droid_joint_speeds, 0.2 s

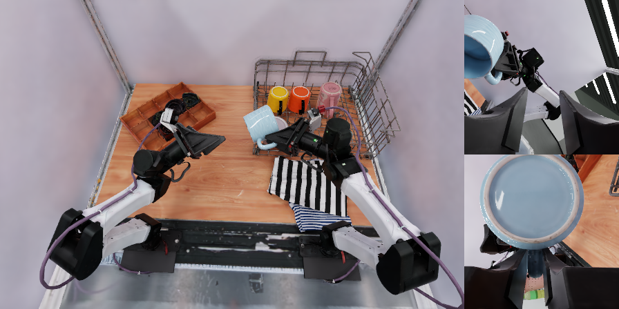R joints 19 57 42 3 -37 69, 256 -84 287, 55 82 -16, 11 -26 -96, 16. L joints -26 57 23 65 32 -88, 201 71 360, 41 -80 44, -48 22 85, 43. Camera -199 11 928, 52 3 -85, 4 -100 -1

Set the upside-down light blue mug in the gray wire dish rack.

[-0.48, 0.29, 0.31, -0.44, -0.53, -0.80, 1.00, 0.16, -0.10, -0.06, 0.00, 0.15, -0.09, 0.51]
